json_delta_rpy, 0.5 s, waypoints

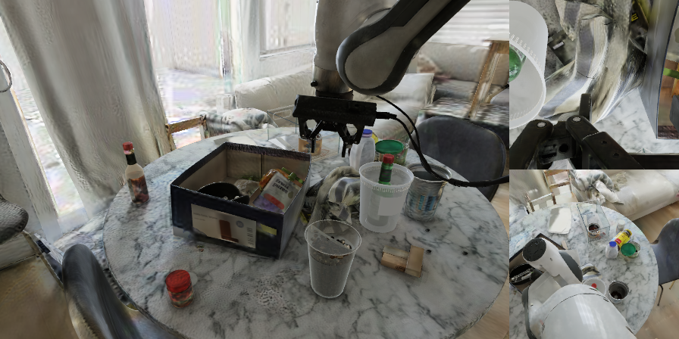R 554 -23 183, 16 -20 -97, 85 53 4, 65. Camera 120 519 491, 71 -53 -46, -62 -79 -3

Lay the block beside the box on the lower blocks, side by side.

{"arm": {"position": {"x": 178.2, "y": -59.9, "z": -24.9}, "rotation": {"roll": 7.8, "pitch": -0.1, "yaw": 21.4}}}
